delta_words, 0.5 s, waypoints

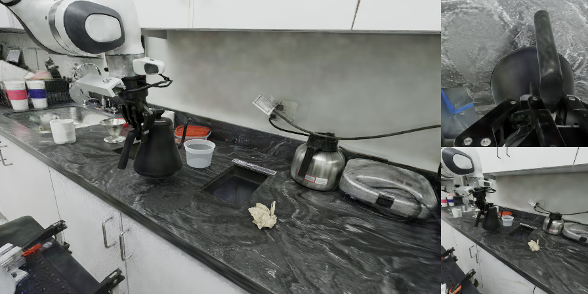R -205 214 586, 8 99 12, -81 0 58, 19. Camera 369, 3 36 93, 100 -8 0

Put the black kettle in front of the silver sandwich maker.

R right 168 up 25 near 99 cw 20 close 19
